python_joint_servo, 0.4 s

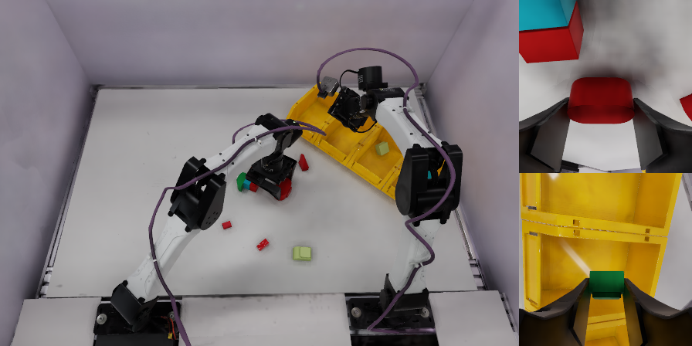R joints 5 119 100 -36 -12 -53, 522 -254 118, 55 25 -80, 77 -53 36, 31. L joints -43 147 134 -77 1 -101, 348 -56 26, -1 0 -100, 86 -52 0, 63. Camera -149 25 952, 51 -2 -86, -2 -100 1
right.servo_j([0.080, 2.084, 1.749, -0.623, -0.201, -0.922])
right.gripper.move(0.031)
left.servo_j([-0.743, 2.564, 2.340, -1.344, 0.011, -1.763])
left.gripper.move(0.063)

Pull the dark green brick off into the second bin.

right.servo_j([0.096, 2.198, 1.651, -0.414, -0.186, -0.759])
right.gripper.move(0.000)
left.servo_j([-0.742, 2.542, 2.442, -1.463, 0.015, -1.716])
left.gripper.move(0.084)
